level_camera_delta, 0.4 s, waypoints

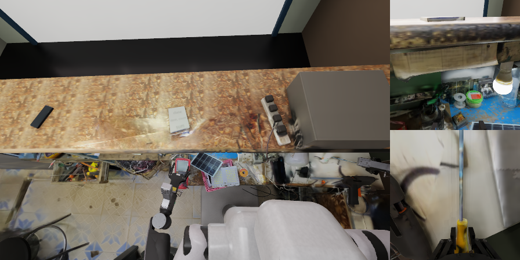R 901 1017 152, 7 96 27, 29 -28 92, 19. L -125 887 129, 25 27 93, 97 -1 -26, 70. Camera 1074, -5 94 35, 100 6 0

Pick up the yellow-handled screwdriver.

R454494507507475503481
